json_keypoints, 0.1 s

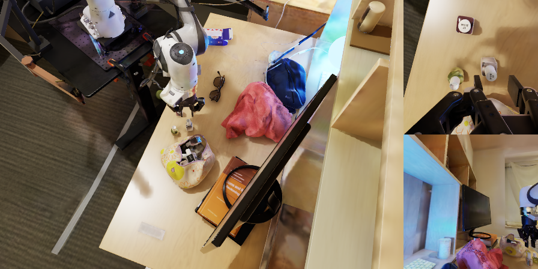R 612 -118 110, -1 0 -100, 72 70 0, 37. Camera 1074 -530 1138, -31 33 -89, 74 67 -1
{"arm": {"points": [613.2, -118.7, 229.9, 591.8, -138.2, 110.0, 632.8, -98.5, 109.8]}}

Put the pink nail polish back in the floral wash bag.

{"arm": {"points": [617.5, -119.0, 217.2, 595.2, -139.0, 97.5, 637.4, -99.7, 97.0]}}
